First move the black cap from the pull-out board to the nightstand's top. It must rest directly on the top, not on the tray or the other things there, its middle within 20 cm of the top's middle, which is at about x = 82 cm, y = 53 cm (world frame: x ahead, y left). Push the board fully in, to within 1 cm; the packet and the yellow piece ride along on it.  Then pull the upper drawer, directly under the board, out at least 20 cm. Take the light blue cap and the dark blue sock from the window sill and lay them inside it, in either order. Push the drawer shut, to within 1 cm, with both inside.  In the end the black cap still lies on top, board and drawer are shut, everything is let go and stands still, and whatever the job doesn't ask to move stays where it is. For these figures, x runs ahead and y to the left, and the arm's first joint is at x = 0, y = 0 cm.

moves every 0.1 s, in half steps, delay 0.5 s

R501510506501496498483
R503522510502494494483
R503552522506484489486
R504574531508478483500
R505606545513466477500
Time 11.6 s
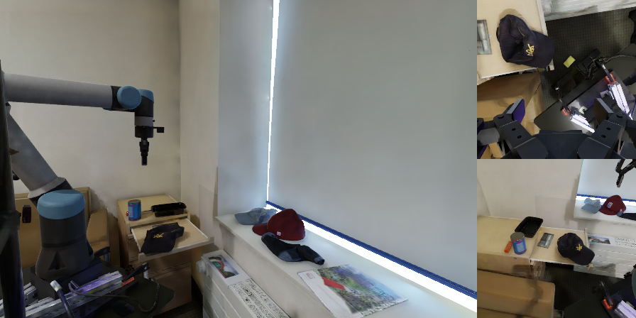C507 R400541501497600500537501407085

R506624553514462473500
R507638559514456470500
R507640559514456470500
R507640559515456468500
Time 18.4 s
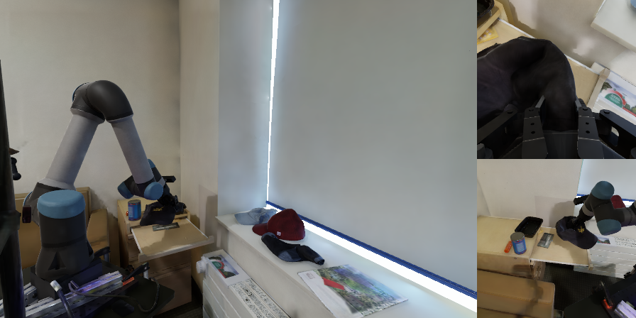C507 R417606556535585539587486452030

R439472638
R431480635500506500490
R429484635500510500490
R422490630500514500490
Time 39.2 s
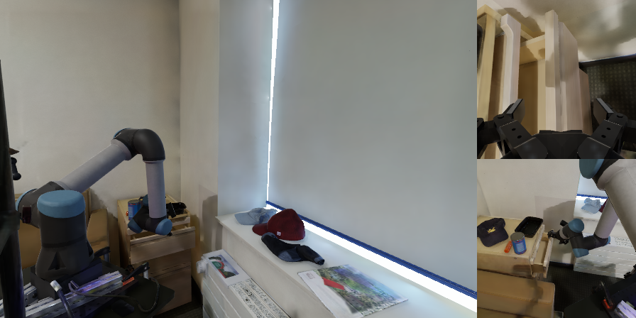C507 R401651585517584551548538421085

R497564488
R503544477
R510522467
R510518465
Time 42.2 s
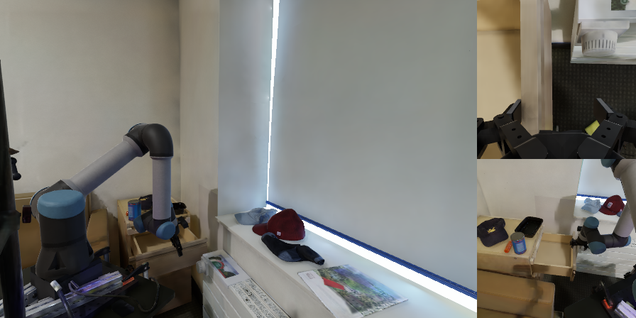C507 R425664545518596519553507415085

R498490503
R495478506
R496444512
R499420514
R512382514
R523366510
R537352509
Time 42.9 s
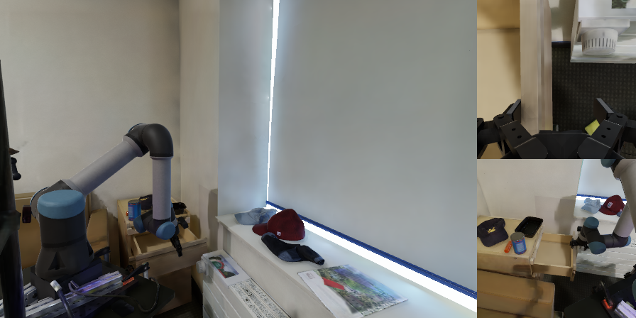C507 R424663545518597519553507415085

R545354508
R569364509502498497475
R588372511504496495475
R611392514505492491478
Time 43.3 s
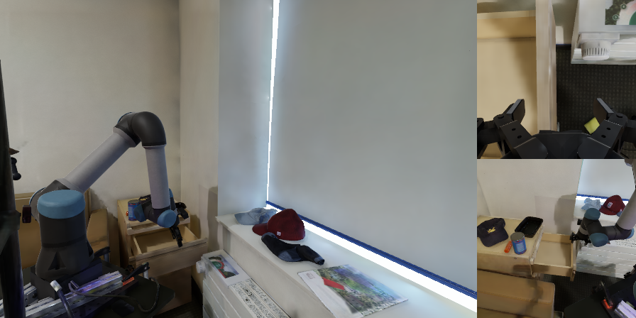C507 R426645547517597519553507415085

R621404515507490488494
R634422514506488487500
R638428515507490488500
R643432516506490489500
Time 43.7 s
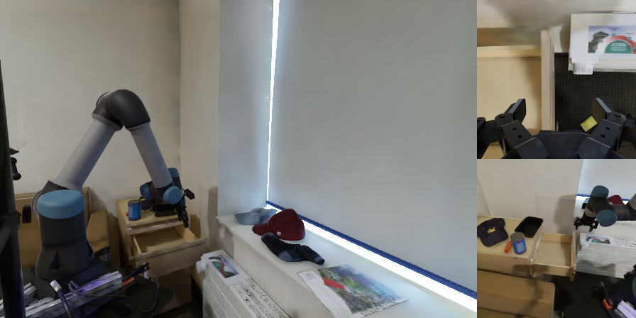C507 R437621548518596519554507416066

R641436515506490489500
R640438514506490489500
R640440514506490489500
R640440514506490489500
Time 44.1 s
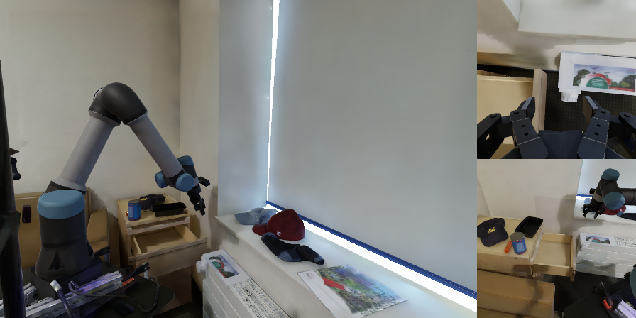C507 R460607550523594523560505420060

R640440514504490488500
R641444515504490488500
R641446515507488488500
R638478525506490489500
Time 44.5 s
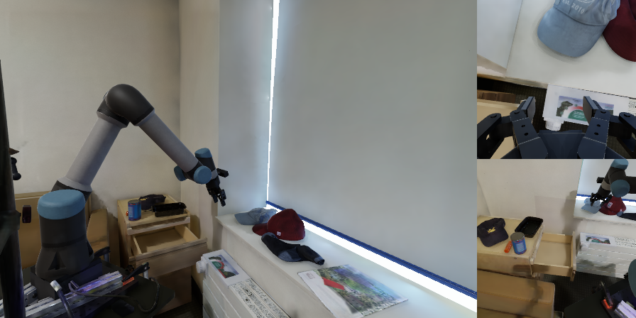C507 R486596552528592529565504424060

R632508533503492492500
R594548539
R561568536
R526560526
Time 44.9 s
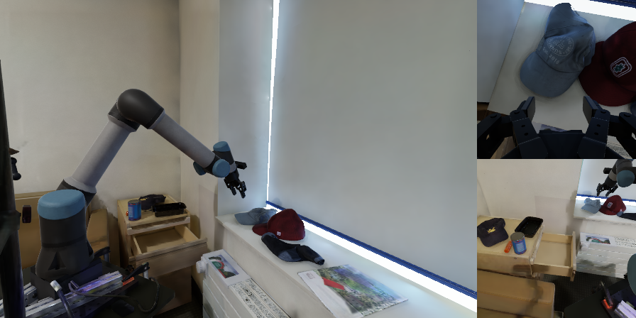C507 R511585555532589533570501428060

R518540519
R507514511
R504504508
R499496504
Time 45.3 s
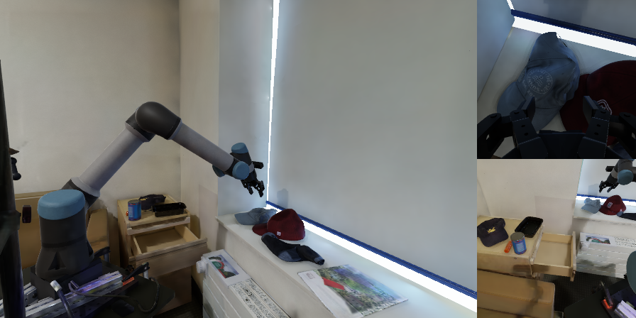C507 R530591561534587535572500431060

R499496504
R499496504
R499498504
hold
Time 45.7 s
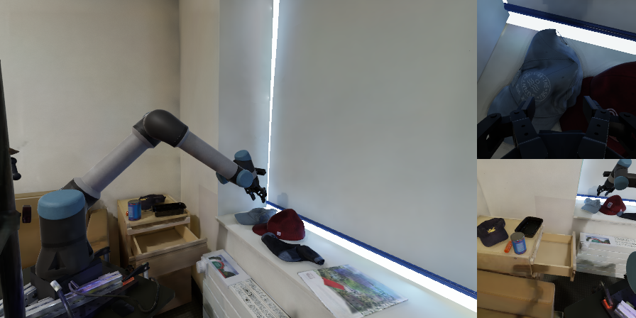C507 R532597563534587535572500431060

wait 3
R503508502
R505516507
R512538514
R517554521
R521564525500502500500
R521564525
R521558522
R518552519
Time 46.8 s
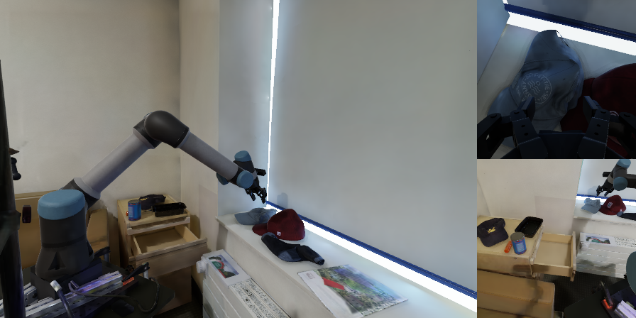C507 R533599564534587536572500431060

R513538516
R510530510
R506516505500500500460
R502508501500500500460
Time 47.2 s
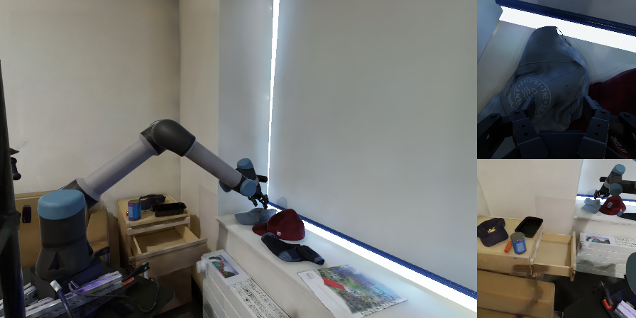C507 R537610569535587536572500430060

R500502500500500500460
R498502499500500500460
R498502499500500500474
R498504499500500500483
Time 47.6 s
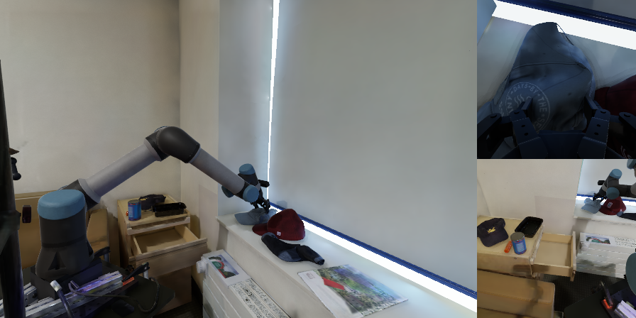C507 R539616571535587536572500430057

R498502499500500500484
R498502499500500500484
hold
hold
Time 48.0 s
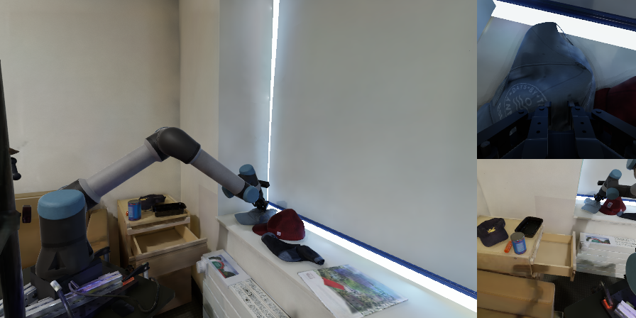C507 R539616571535587536572500430017

hold
hold
R500486500
R500472500
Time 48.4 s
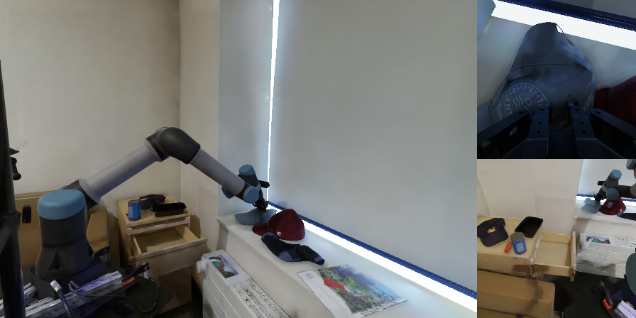C507 R539616571535587536572500430016

R500438500
R502410501
R502412501
R503432502
R503462502
R505476504
R505484504
